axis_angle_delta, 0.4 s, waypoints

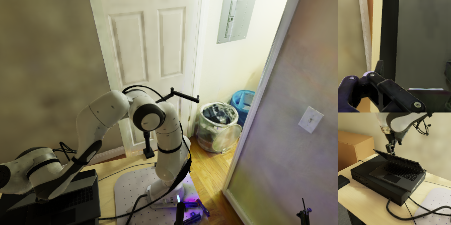R 40 578 174, 44 1 -90, -89 -8 -44, 84. Camera -550 181 1000, 73 -21 -65, -27 -96 0

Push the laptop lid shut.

position: -4.9 -0.7 -8.2; rotation: 0.44 -0.86 -0.28 3.9
